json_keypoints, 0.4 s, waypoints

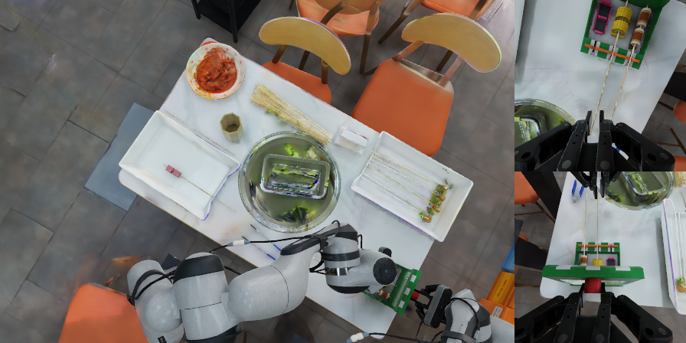R 419 -422 187, -3 43 -90, 100 9 1, 27. L 405 -168 151, -3 6 -100, -94 -34 1, 16. Camera 352 144 1475, 12 8 -99, 52 -85 0
{"right": {"points": [422.7, -473.4, 295.5, 395.6, -424.4, 186.7, 442.8, -420.3, 187.1]}, "left": {"points": [409.0, -174.9, 270.5, 388.1, -173.7, 151.0, 422.2, -161.3, 150.6]}}

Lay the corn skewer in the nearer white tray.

{"right": {"points": [425.0, -470.0, 292.8, 398.6, -420.7, 184.2, 444.2, -417.2, 184.4]}, "left": {"points": [407.1, -241.2, 233.3, 388.1, -231.6, 113.8, 424.0, -229.3, 113.7]}}
